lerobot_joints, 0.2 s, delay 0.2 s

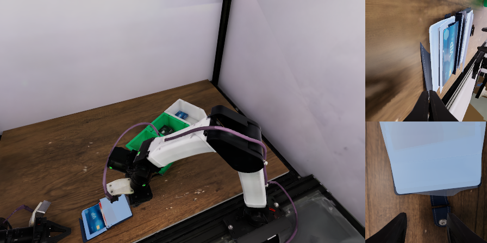R joints 55 109 69 -34 -11 -34, 203 42 41, 0 33 -94, 100 1 1, 38. L joints 25 106 41 -59 48 40, 188 259 31, -1 -82 -57, 2 -57 82, 0. Camera -117 0 707, 64 -27 -72, -39 -92 0
{"right_j1.pos": 55.3, "right_j2.pos": 108.7, "right_j3.pos": 69.4, "right_j4.pos": -34.3, "right_j5.pos": -11.3, "right_j6.pos": -34.0, "right_grip.pos": 43, "left_j1.pos": 25.0, "left_j2.pos": 106.0, "left_j3.pos": 41.3, "left_j4.pos": -58.5, "left_j5.pos": 48.0, "left_j6.pos": 40.2, "left_grip.pos": 0}

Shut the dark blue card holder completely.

{"right_j1.pos": 52.9, "right_j2.pos": 110.8, "right_j3.pos": 71.4, "right_j4.pos": -36.3, "right_j5.pos": -13.3, "right_j6.pos": -40.6, "right_grip.pos": 43, "left_j1.pos": 24.8, "left_j2.pos": 102.3, "left_j3.pos": 36.7, "left_j4.pos": -53.3, "left_j5.pos": 50.2, "left_j6.pos": 34.4, "left_grip.pos": 0}
